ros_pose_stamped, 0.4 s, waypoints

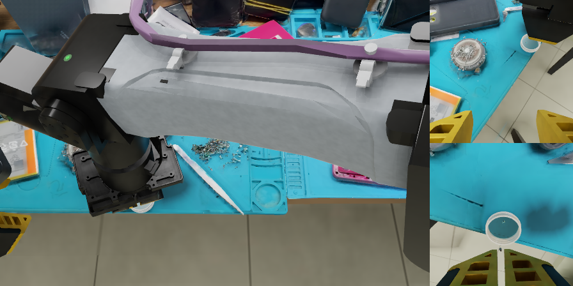R 174 111 45, -1 4 -100, 32 -95 -4, 1. L 150 238 94, 41 -58 -71, -82 -58 -1, 46. Camera -9 19 537, 46 0 -89, -1 -100 0
right_pose: {position: {x: 0.1735, y: 0.1114, z: 0.0446}, orientation: {x: -0.987, y: -0.160, z: 0.001, w: 0.020}}
right_gripper: {position: 0.0009}
left_pose: {position: {x: 0.1496, y: 0.2382, z: 0.0941}, orientation: {x: 0.819, y: -0.426, z: 0.342, w: 0.173}}
left_gripper: {position: 0.0464}

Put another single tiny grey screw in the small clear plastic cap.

right_pose: {position: {x: 0.1806, y: 0.1166, z: 0.0415}, orientation: {x: -0.981, y: -0.192, z: -0.018, w: 0.027}}
right_gripper: {position: 0.0000}
left_pose: {position: {x: 0.1497, y: 0.2382, z: 0.0942}, orientation: {x: 0.819, y: -0.426, z: 0.342, w: 0.173}}
left_gripper: {position: 0.0461}
